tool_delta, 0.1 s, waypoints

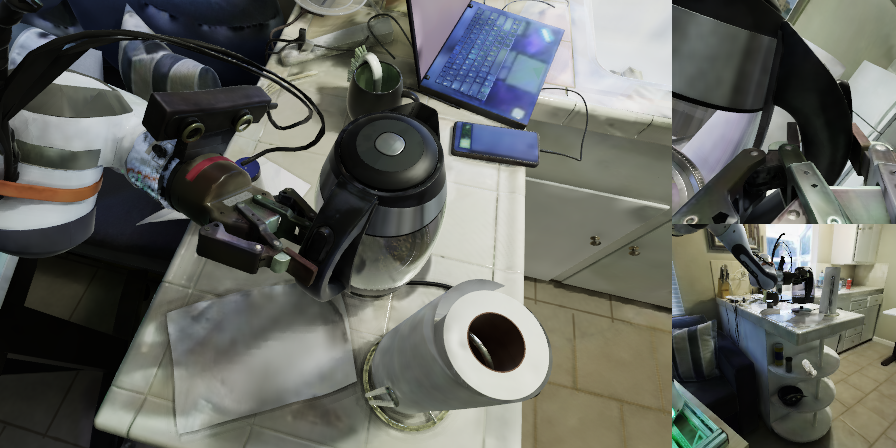R -16 328 127, 81 -2 -59, -50 -54 -68, 37. Camera 876, 1 89 45, 100 -1 0

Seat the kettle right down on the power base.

R494487504505500502463
